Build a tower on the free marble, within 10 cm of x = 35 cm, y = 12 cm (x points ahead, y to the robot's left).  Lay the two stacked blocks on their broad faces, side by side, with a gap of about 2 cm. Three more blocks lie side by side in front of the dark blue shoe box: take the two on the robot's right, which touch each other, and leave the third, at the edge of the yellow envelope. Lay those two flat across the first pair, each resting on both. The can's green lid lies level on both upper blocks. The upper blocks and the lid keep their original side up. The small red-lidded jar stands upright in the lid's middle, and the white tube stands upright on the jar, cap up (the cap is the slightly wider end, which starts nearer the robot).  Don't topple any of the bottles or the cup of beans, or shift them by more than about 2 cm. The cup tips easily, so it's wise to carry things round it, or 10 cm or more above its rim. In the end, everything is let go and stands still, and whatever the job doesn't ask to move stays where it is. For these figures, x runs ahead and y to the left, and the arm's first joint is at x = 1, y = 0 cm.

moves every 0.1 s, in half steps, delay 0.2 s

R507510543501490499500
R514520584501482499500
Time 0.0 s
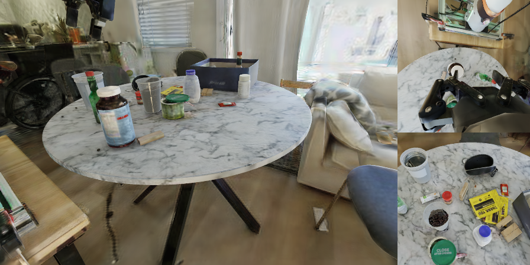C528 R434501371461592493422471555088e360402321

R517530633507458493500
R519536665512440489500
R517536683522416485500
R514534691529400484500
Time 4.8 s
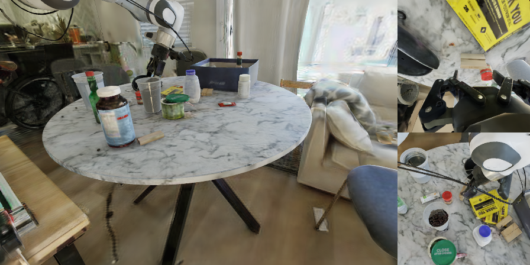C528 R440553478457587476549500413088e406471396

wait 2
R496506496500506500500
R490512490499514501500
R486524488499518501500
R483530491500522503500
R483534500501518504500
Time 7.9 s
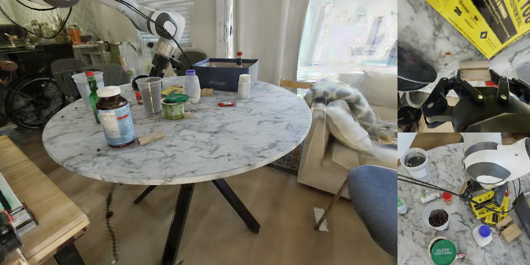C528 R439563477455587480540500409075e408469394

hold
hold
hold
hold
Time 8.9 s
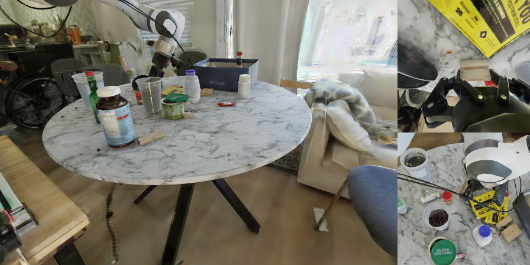C528 R439560477456588480541500409075e408466393

R454406428505518476490
R445416414506518472490
R439428401505520470490
R432440391505522468490
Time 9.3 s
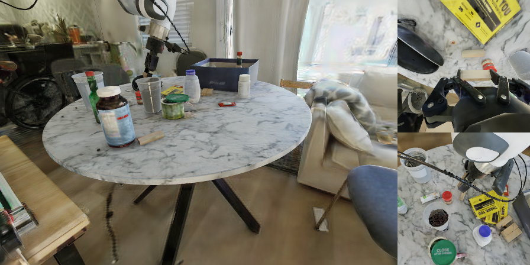C528 R437545478465593487537501407075e403447388

R428448384505522465490
R428452381508524459490
R426452379511524456490
R422454372512526452490
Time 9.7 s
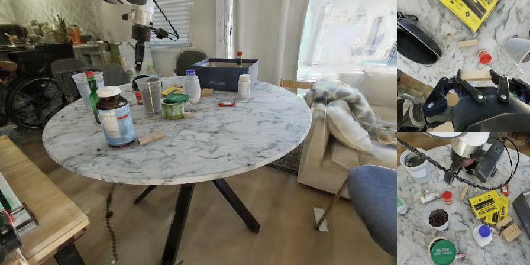C528 R431537471475597492531500405075e395428379

R421456365514528451490
R416462359515532447490
R411468355517532442490
R411476355517534440490
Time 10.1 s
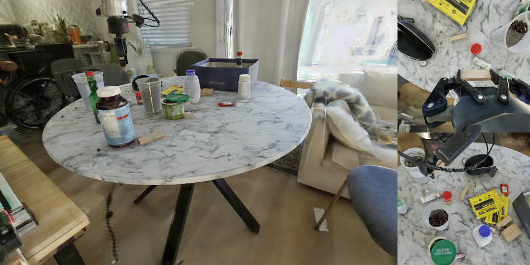C528 R420530459499600498521498402075e378411362

R411482358518534438490
R416490357516534438490
R420496355511536437490
R418516359509536437490
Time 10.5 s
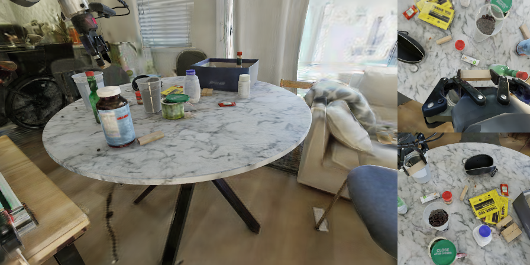C528 R409527443531595500506498400075e363403346

R418534362504538435490
R418570385500538442490
R417600408496538446490
R429622438495532457490
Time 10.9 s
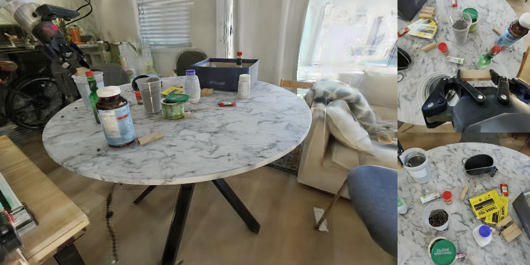C528 R395530426560580493490499401075e353403340

R436638462495528466490
R459638481495524472490
R475632488493522476490
R489618491495518480490
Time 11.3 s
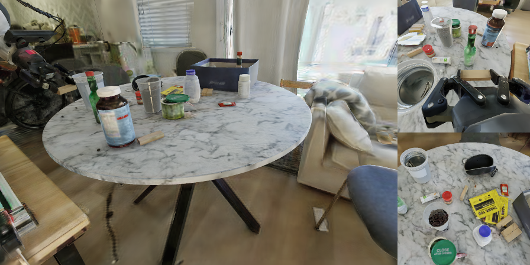C528 R385543416577562483478501402075e359407357

R496602490495514483490
R497586491499508490490
R497572491502504496490
R496548490
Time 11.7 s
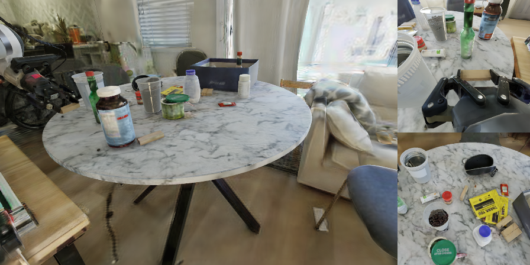C528 R382559416581554476471500404075e369420381

R499530487506502500490
R500508483503502500490
R502494479
R502492479
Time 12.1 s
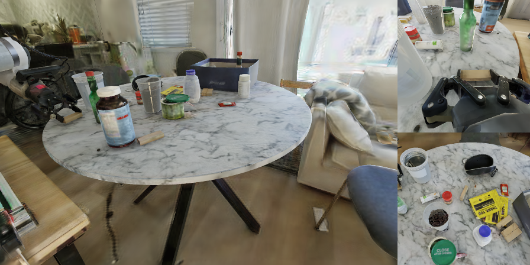C528 R382567416580554475471500404075e371427389

R502492479
R502492479
R502492479
R502492479
R502492482
R500504489
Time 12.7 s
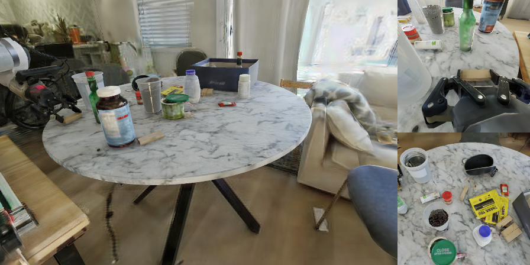C528 R382567415580554475470500404075e371427389

R499516496
R499520499
R499520501
R497516500
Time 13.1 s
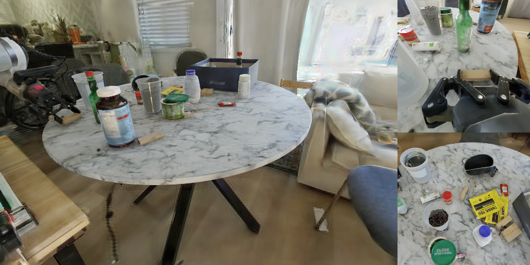C528 R382567413581554475470501405075e370426387

R497514500
R497512500
R497512500
R496512501
R497512503
R497512503
R497512503
R497512503
R497510503
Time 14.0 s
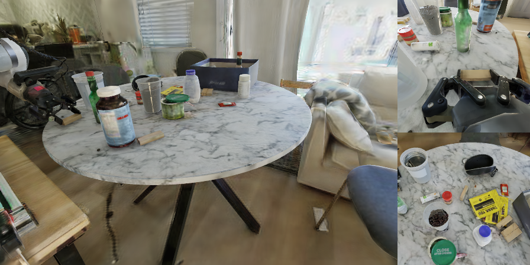C528 R382567413580554475470501405075e370426388

R498508504
R498508504
R498508504
R500506503499500501514
R499502501497500503514
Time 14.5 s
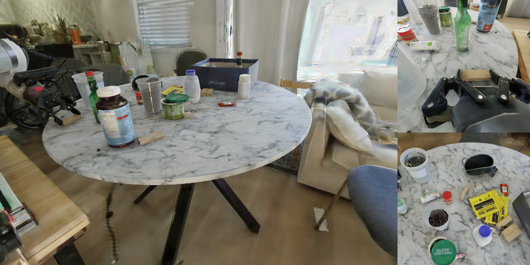C528 R382568412580554475470501405075e370426388

R499502501497500503514
R501500501499500501506
R503494503
R503492503
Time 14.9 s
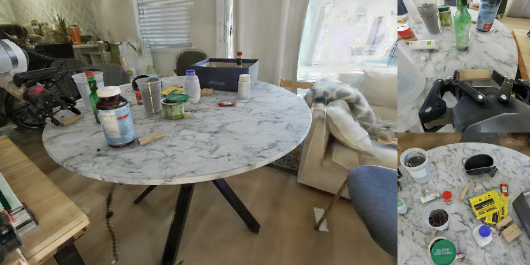C528 R382568412580554475470501405088e370427388

R509446497501498504500
R513402490501494507500
R516370485504490513500
R522348476507486516500
R529348472509482519500
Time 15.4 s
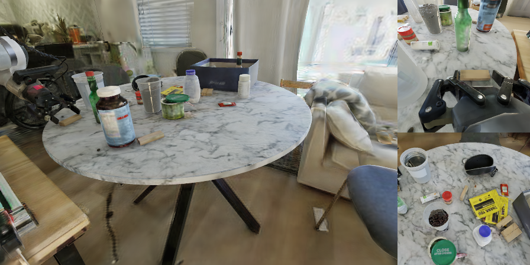C528 R381565413579556475470500405088e369423384

R535354467509480519500
R540364475512478522500
R543368484512476524500
R553388513510474537500
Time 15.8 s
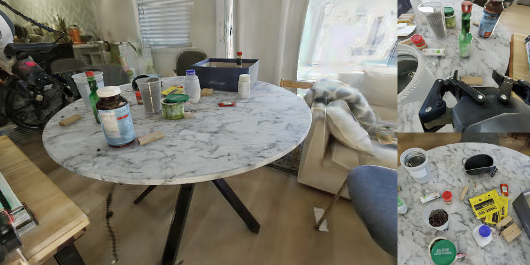C528 R381548413571568482476499403088e360408359

R560406537509472547500
R580438581506468555500
R595464617503464561500
R595490631500462564500
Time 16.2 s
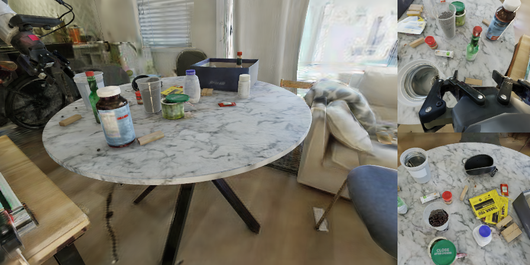C528 R387533419556583493487500401088e349402334

R592506637497462564500
R589520634491464563500
R589528631490464562500
R585528629490464562500
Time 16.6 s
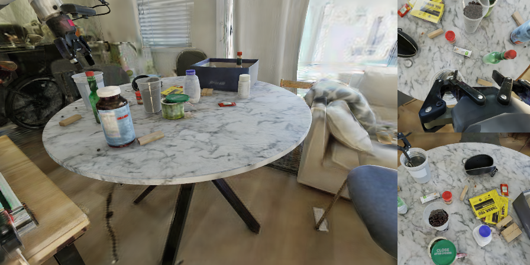C528 R399528434531595503503502400088e356402336

R579528626489462563500
R575526616489464558500
R571526609487468553500
R567528596488472548500
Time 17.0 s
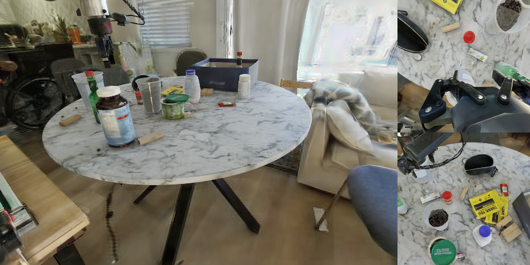C528 R413531453498600501520502402088e373408357

R564530591488474545500
R562532582489476541500
R562534576491478539500
R561538567492480535500
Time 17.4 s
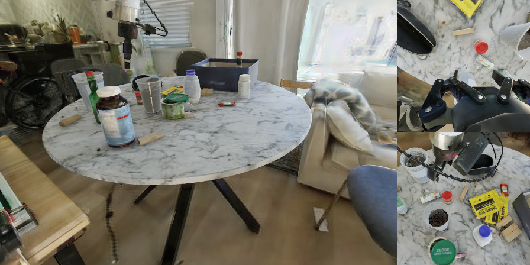C528 R424535465478597492532500405088e387420373

R562540559492482532500
R558544552494484528500
R555548547495486527500
R547546535495488521500
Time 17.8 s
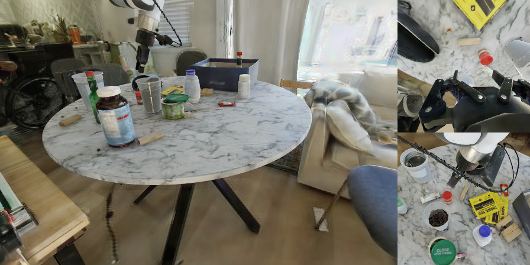C528 R432541473466593484540498408088e398438385

R543546528497488517500
R535548516498490513500
R528548512498490510500
R522546509503494506500
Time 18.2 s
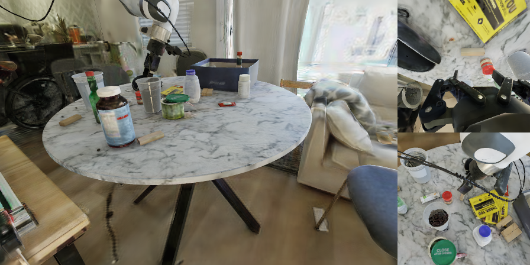C528 R438549477459589479544499410088e405458393

R522542509504496502500e515572505
R516528502e514534495
R510514499504500504500
R507498496503502506500
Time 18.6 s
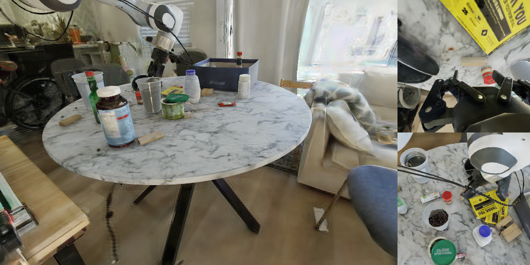C528 R440558478459588476546498411088e406472396

R506488492503504506500
R507486493503502506500e514488486
R506486492503502506500
R506486492
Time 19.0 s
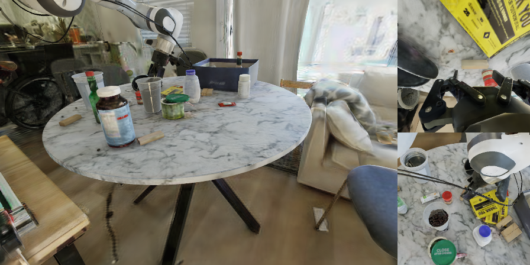C528 R440560478459588476547498411088e407473396

R506488492
R506490492
R506490492
R503492492
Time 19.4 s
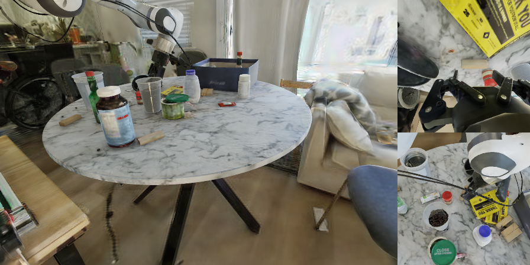C528 R440560478458588477546499411088e407473396

R500496492
R497498491
R496500493
R494500494
